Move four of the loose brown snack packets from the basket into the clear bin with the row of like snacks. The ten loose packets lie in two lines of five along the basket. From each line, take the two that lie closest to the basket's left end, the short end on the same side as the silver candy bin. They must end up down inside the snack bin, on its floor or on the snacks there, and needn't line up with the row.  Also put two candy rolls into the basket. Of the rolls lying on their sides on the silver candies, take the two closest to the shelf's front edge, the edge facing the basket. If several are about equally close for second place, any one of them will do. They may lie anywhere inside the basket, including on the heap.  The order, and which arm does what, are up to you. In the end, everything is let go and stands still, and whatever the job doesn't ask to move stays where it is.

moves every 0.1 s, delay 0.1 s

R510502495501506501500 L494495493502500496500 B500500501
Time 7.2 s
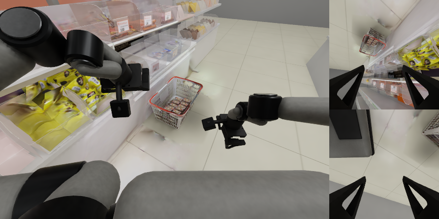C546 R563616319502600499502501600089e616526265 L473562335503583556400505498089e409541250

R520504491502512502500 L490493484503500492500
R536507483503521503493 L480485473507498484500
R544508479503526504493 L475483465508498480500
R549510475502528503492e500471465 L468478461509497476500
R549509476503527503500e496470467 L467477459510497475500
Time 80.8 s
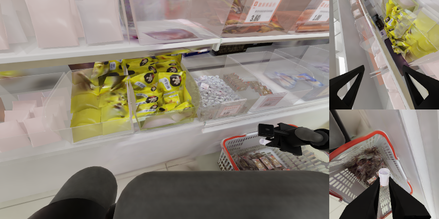C546 R608623313493594534532470590020e613511238 L428531283551510585456589515089e437589210

R515573498495507503500
R514572500495507503500
R512574497495508504500
R512575497495508504500
R511575497495508503500
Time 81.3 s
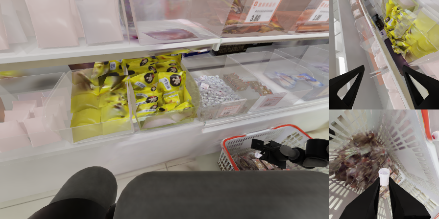C546 R619653313495596529545476586020e617530258 L428531283551510585456589515089e437589210

R507569497496507503500
R503563496496507503500
R499548495496505503500
R496534495497503503500
R494518498499501503516
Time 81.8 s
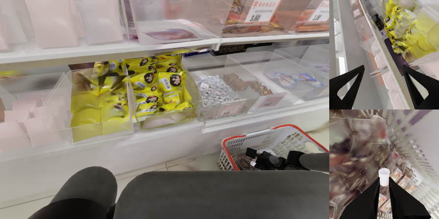C546 R628683313498597524556482581020e612557268 L428531283551510585456589515089e437589210

R494509499500500502516
R496504499499499501511
R496504500
R496503500
R496503500
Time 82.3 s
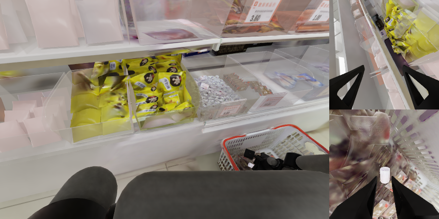C546 R627686313497597523557483580034e611560269 L428531283551510585456589515089e437589210

R498502500
R498502500
R499502499
R500502499
hold
hold
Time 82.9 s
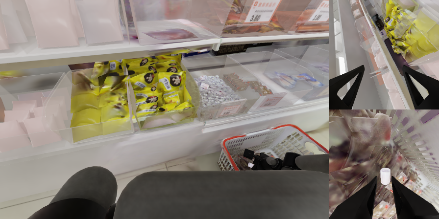C546 R627686313496597523557483581034e611559269 L428531283551510585456589515089e437589210

hold
R496489500501499501500
R492476500502498501500
R488455501504497501500
R490441503505498500500
R488431505506499501500
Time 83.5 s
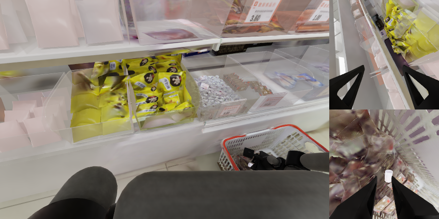C546 R619676312491597524553484583034e614549265 L428531283551510585456589515089e437589210

R490428506507499500500
R490426504506499500500
R488427503506498500500
R487427504506497500500
R486429504506497500500
